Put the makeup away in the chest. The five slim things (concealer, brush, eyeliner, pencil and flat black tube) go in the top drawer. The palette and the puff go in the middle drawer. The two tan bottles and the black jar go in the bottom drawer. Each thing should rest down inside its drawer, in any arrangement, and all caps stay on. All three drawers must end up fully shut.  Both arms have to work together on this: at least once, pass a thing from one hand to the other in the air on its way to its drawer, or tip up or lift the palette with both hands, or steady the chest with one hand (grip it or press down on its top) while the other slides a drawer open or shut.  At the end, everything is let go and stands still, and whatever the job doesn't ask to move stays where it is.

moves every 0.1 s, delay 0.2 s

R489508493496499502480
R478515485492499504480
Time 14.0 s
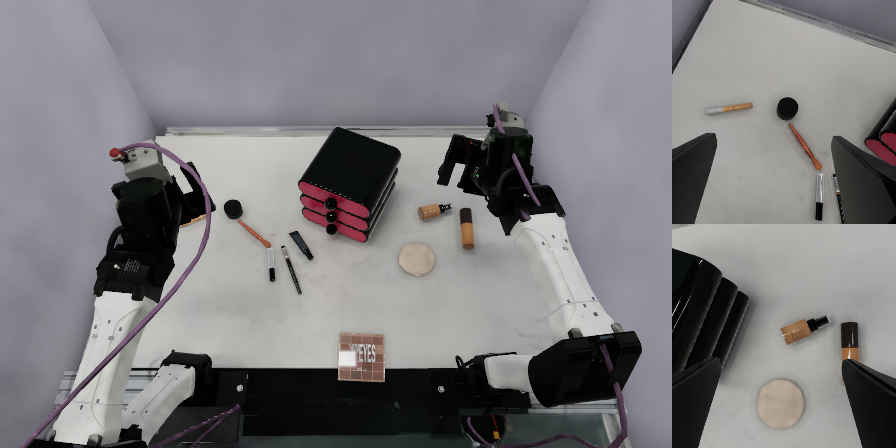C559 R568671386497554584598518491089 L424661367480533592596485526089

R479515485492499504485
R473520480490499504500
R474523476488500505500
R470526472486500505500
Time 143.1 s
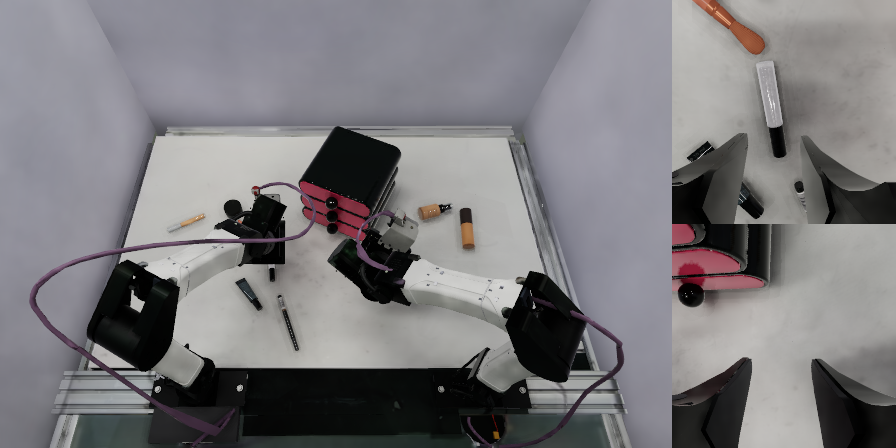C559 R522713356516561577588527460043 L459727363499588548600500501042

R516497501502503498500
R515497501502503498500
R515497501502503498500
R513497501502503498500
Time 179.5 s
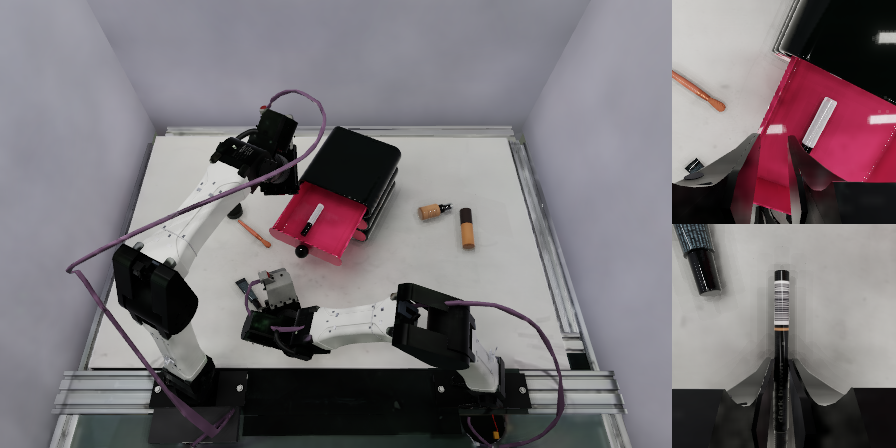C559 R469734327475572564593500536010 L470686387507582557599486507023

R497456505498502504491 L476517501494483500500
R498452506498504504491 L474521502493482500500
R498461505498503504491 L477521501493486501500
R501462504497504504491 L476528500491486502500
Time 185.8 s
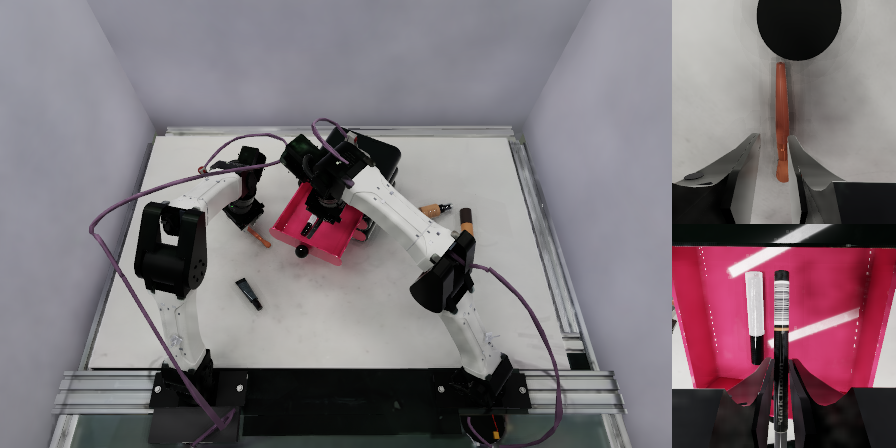C559 R494691372503590544588518456010 L440731389470592524566502575023

L501497501
L501497501
R503499500503500499491 L501497501
R506500501505500499491 L501497501
R507500503508500498491 L501497501
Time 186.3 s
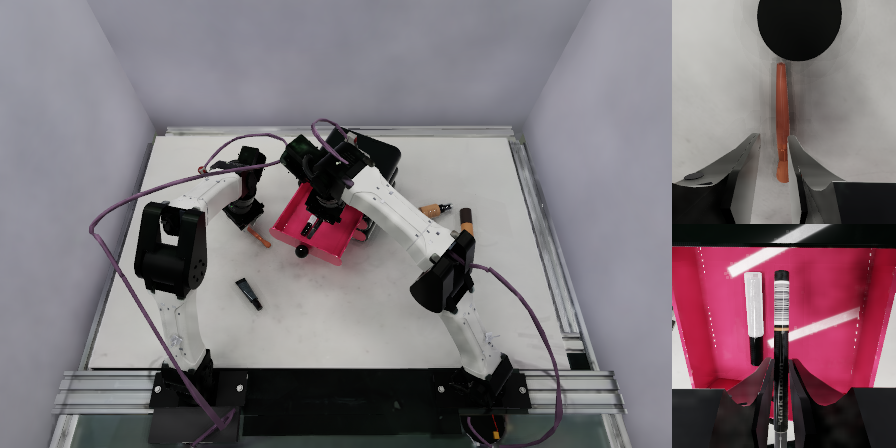C559 R494692371503590544588518456010 L440731389470592524566502575023

R506498507511501498491 L501497501
R503499511513501497491 L501497501
R502503513513502496491 L501497501
R500504512512501495491 L501497501
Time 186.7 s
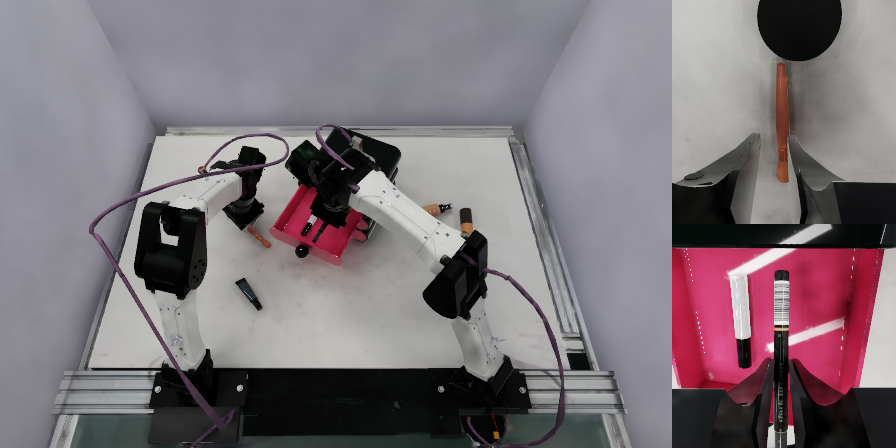C559 R498692371505587549587520456010 L440731389470592524566502575023

R498505510511501495491 L501497501
R497505508511501495491 L501497501
R498503507511501495491 L501497501
R499503507511501495491 L500497501
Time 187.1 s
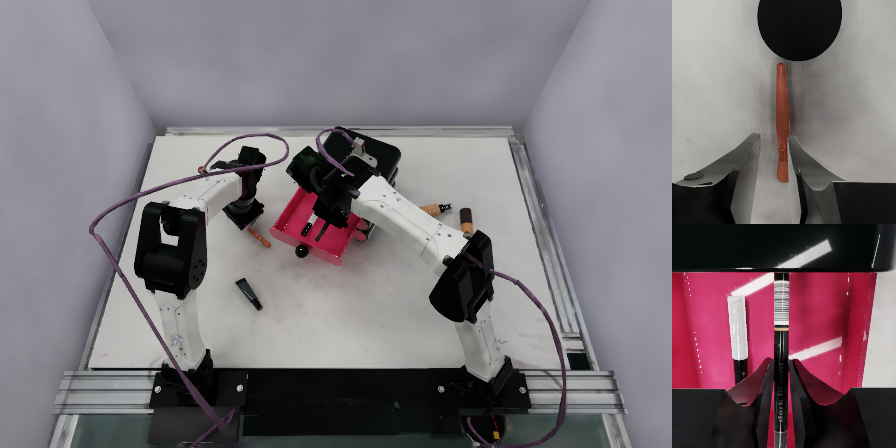C559 R499695373509583555588519456010 L440731388470592524566502575023

R499502508512502495491 L500497501
R499502507511502496491 L500498501
R499502507512502495491 L500498501
R499503507512502495491 L500498501
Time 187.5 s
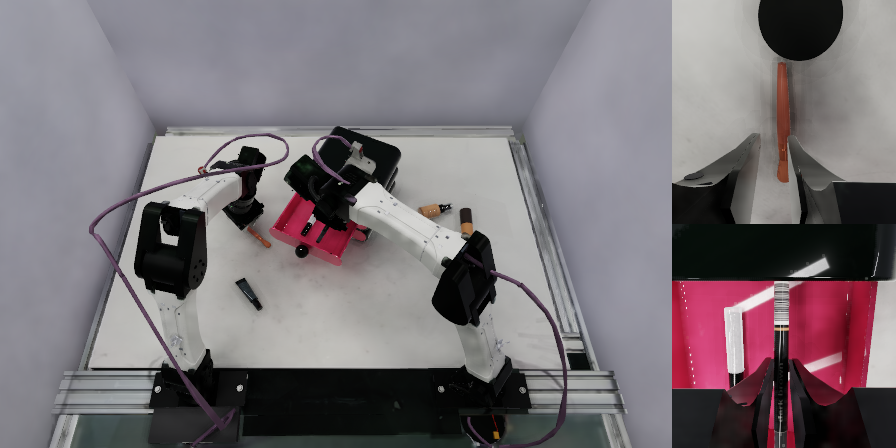C559 R499698375513579560588519456010 L440731388470592524566502575023

R499502507512502496491 L500498501
R498502507510502496491 L501498501
R498502506509502497491 L501498501
R498502506508502497491 L500498501
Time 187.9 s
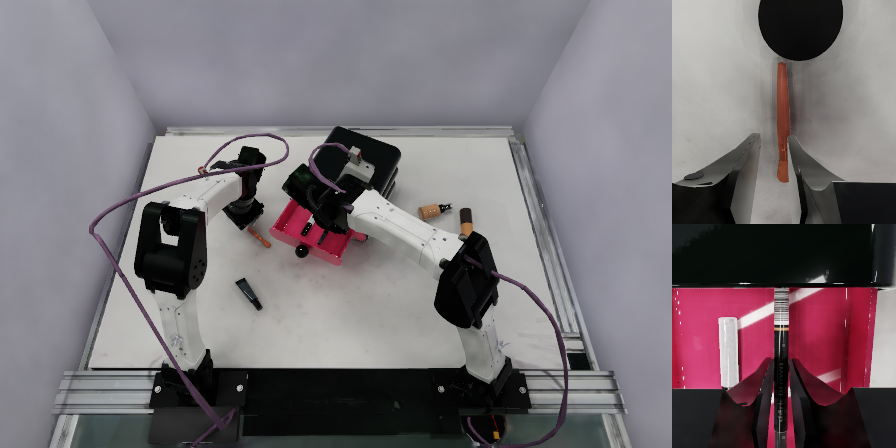C559 R500700376516575565588519456010 L440731388470592524566502575023

R499505504506502496491 L500498501
R499505503505501497491 L500498501
R498506502504501497491 L500498501
R498510501503501497491 L500498501
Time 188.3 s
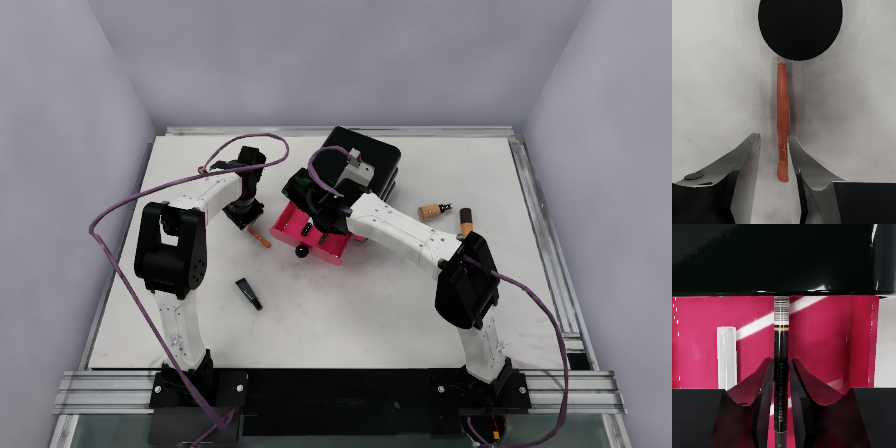C559 R500701377517573567588520456010 L440731388470592524566502575023

R498508501502501497491 L500498501
R498506501502501497491
R498505501502501497491
R498505501502501497491
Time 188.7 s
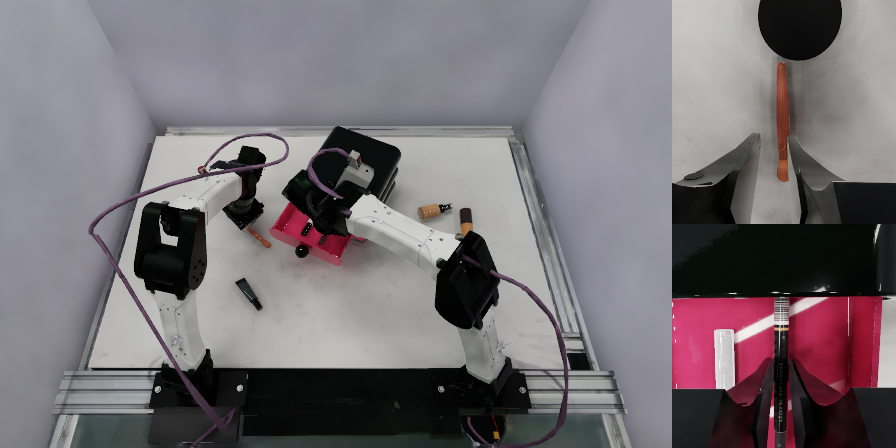C559 R500702377517572567588520456010 L440731388470592524566502575023

R498505501502500497491
R498505501502500497491
R498505501502500497491
R499505500502500497491
R499506500502500496491
R500505500502500496491
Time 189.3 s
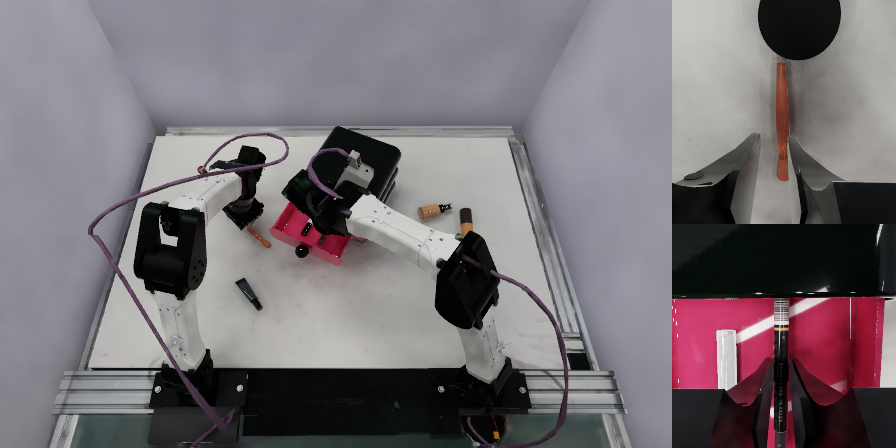C559 R500702377517572567587520456010 L440730388470592524566502575023

R499504500502500497491
R499504500502500497491
R498504499501500497491
R498503499501500497491
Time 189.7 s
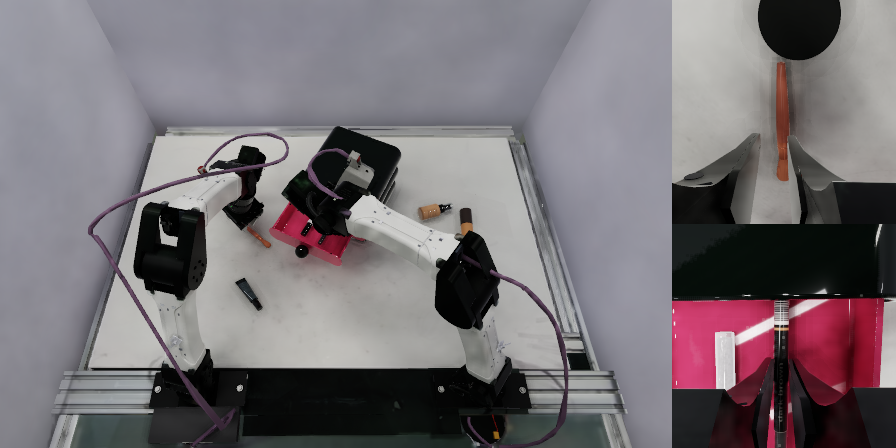C559 R500703378518572567587520456010 L440730388470592524566502575023

R498503499501500497491
R498503499501500497491
R498503499501500497491
R499503500
R499503500
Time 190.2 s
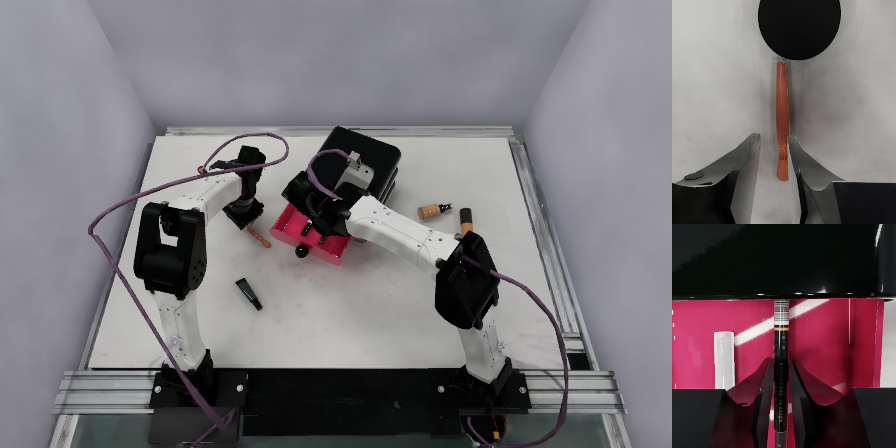C559 R500702377518571568588520456010 L440730388470592524566502575023

R501504501
R501504501
R500504501
R500504501
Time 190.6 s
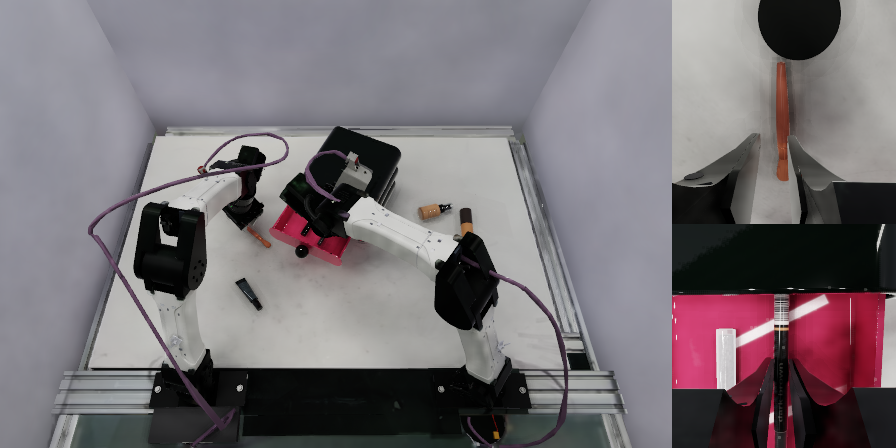C559 R500702377518570569588520456010 L440730388470592524566502575023

R500504501
R500505501
R500504501
R500504501 L501503501500500500517
R500504501 L501506500499500500517
R500504501 L501509501499501500512
R500504501 L501512500
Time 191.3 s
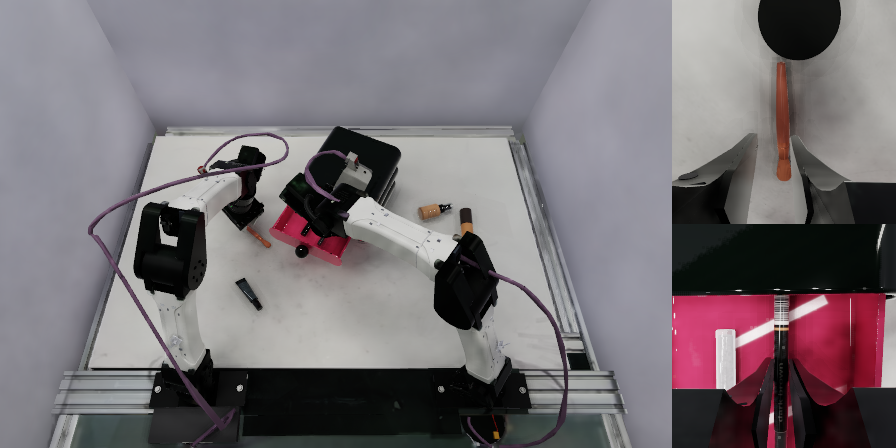C559 R500702377518570569588519456010 L440730389470592525566502575039

R500504501 L501512500
R500504500 L500515498
R500504500 L499519496497501500500
R500504501 L499522494496501500500
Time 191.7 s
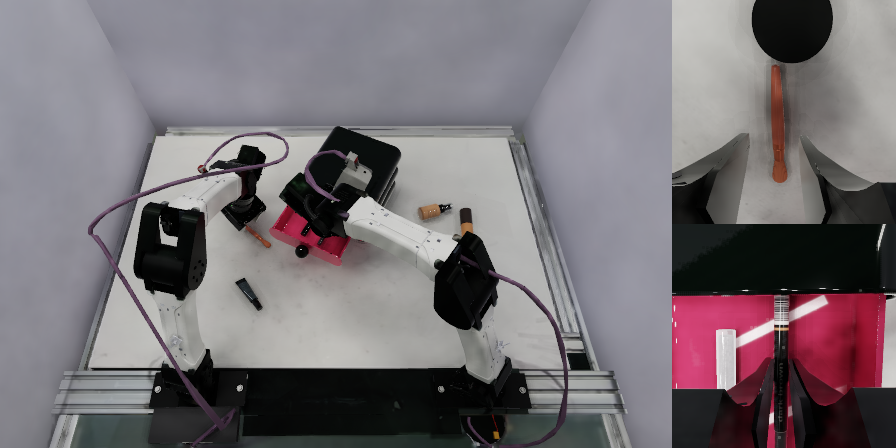C559 R500702377519570569588519456010 L440730390470592527566500575039

R500504500 L500524493495501501500
R500504500 L500522493495501501500
R500504500 L500524494495501501500
R500504500 L498527493495501501500
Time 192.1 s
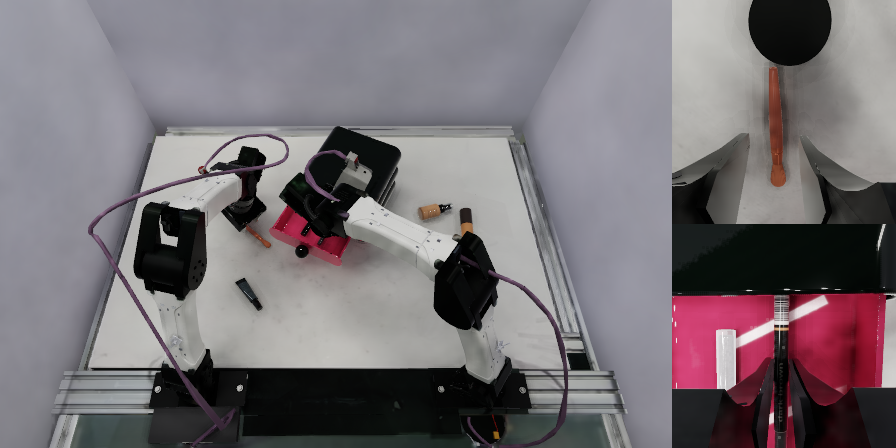C559 R500702377519570569588519456010 L440731390470592527566499575039

R500504500 L498528492494501501500
R500504501 L498529491494501501500
R500504501 L499530492494501501500
R500502500 L499529492494501501500
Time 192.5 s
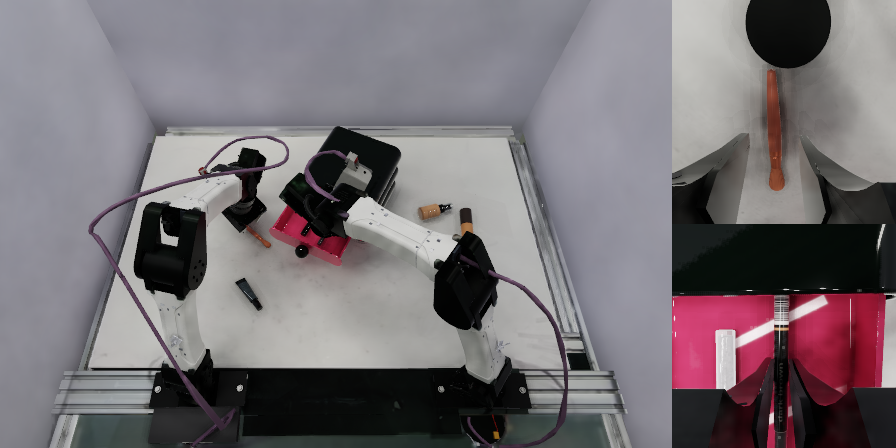C559 R500703377519571568588519456010 L440733390470591528566499575039

L499529492494501501500
L499529492494501501500
L499528491494501501500
L498529491494501501500
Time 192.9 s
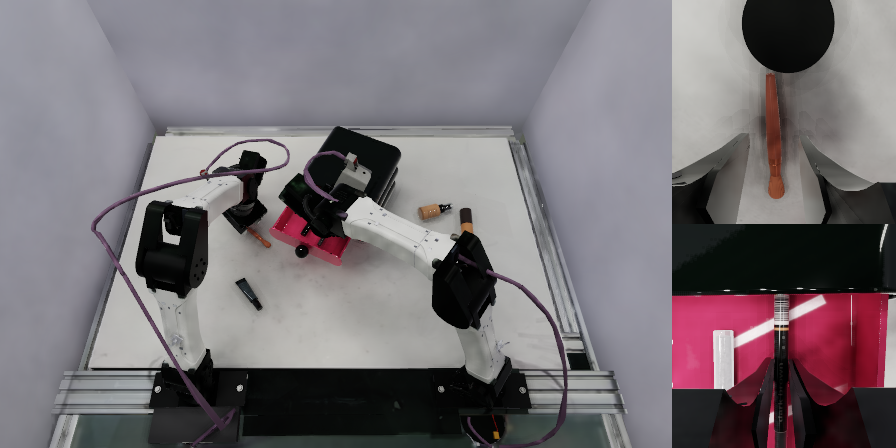C559 R500703377519571568588518456010 L440735390470591528566499575039

L498530491494501501500
L498529491495501501500
L499529491495501501500
L499529491495501501500
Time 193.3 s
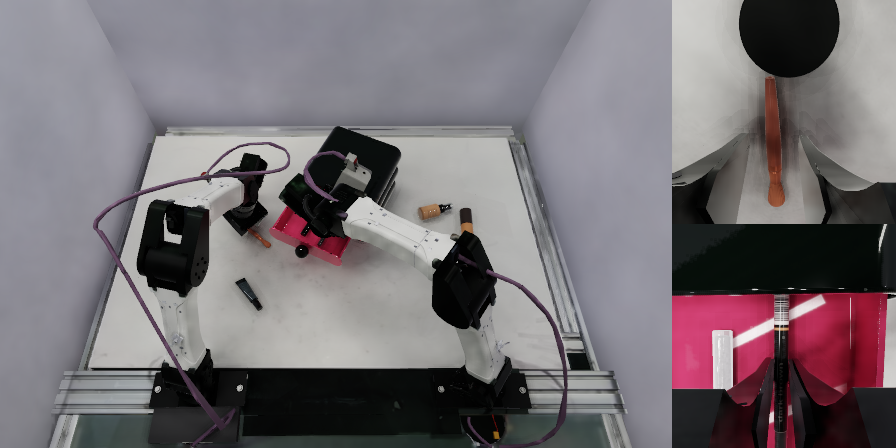C559 R500703377519571568588518456010 L440738390470592527566499575039

L499527492495501501500
L500500500500500500500
hold
hold
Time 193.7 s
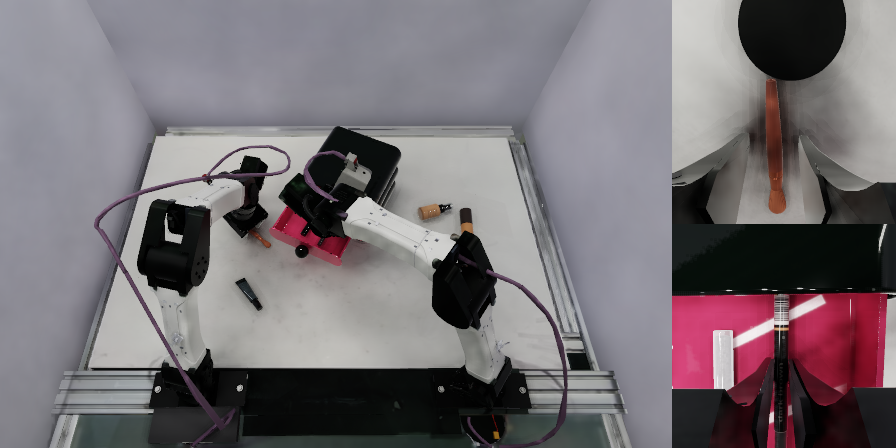C559 R500703377519571568588518456010 L440739390470591528566499575039

hold
R500500500500500500514 L500501500500500500460
R500500501500500500511 L500501500500500500460
R500501500500500500509 L500501500500500500475
L500501500500500500490
L500501500500500500490
